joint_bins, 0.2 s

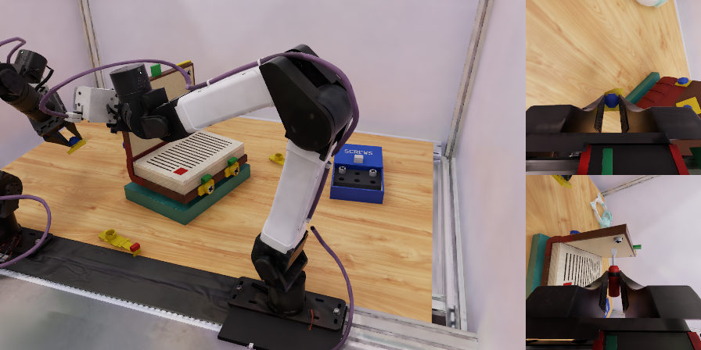R joints 78 76 50 11 35 -64, 204 47 254, 73 65 -22, 35 -6 94, 21. L joints 1 46 37 -37 -3 -46, 240 292 135, 67 6 -74, 57 -68 46, 27. Camera -556 -440 623, 81 26 -52, 30 -95 0

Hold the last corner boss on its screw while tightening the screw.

128 128 129 127 127 128 0 148 131 131 131 168 134 0
